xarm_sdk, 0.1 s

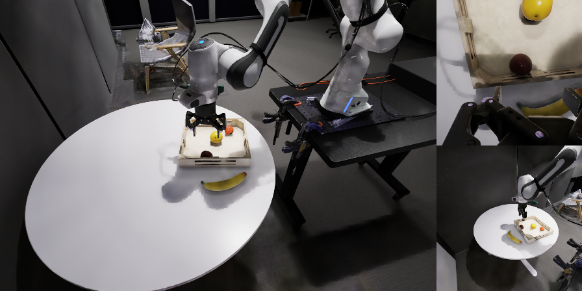R 655 92 151, -1 0 -100, -93 36 0, 84. Camera 774 725 701, -18 -71 -68, -97 25 0
arm.set_servo_cartesian([655.2, 91.9, 151.0, 179.7, -0.3, -111.3])
arm.set_gripper_position(848)

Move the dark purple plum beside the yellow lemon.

arm.set_servo_cartesian([659.8, 89.6, 152.3, 180.0, -0.4, -110.2])
